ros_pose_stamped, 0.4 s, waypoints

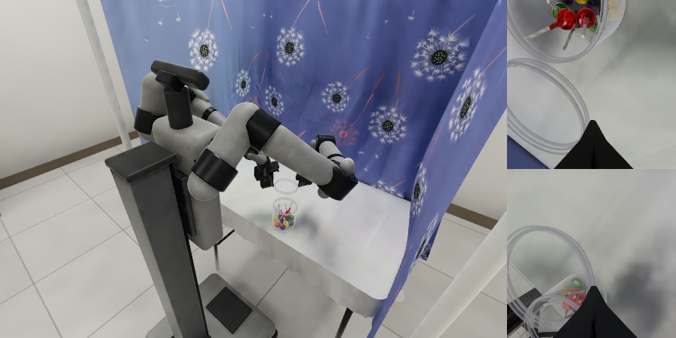R 419 -132 152, 1 41 -91, 65 -70 -30, 0. L 353 -39 147, 25 -24 -94, -57 75 -34, 0. Camera -353 -539 814, 63 54 -56, 65 -76 0
right_pose: {position: {x: 0.4192, y: -0.1318, z: 0.1522}, orientation: {x: -0.919, y: -0.335, z: -0.078, w: 0.192}}
right_gripper: {position: 0.0000}
left_pose: {position: {x: 0.3529, y: -0.0388, z: 0.1467}, orientation: {x: -0.319, y: 0.932, z: -0.155, w: 0.081}}
left_gripper: {position: 0.0000}

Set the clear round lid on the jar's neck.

right_pose: {position: {x: 0.3902, y: -0.1405, z: 0.1517}, orientation: {x: -0.913, y: -0.343, z: -0.073, w: 0.208}}
left_pose: {position: {x: 0.3307, y: -0.0568, z: 0.1487}, orientation: {x: -0.322, y: 0.930, z: -0.156, w: 0.086}}
